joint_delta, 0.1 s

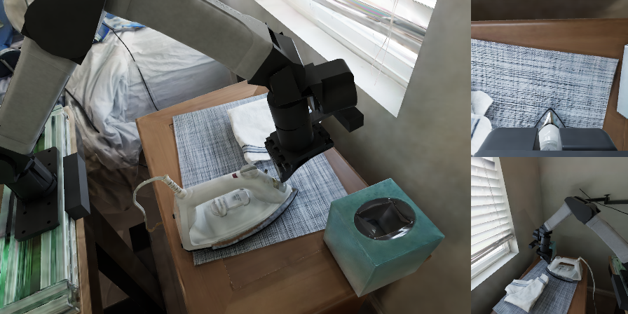R joints -18 138 99 -41 -4 -16, 423 -140 71, 19 1 -98, -4 -100 -1, 0. Camera 253 -466 551, 17 65 -74, 91 -38 -13

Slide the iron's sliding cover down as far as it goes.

R502525524501503503500
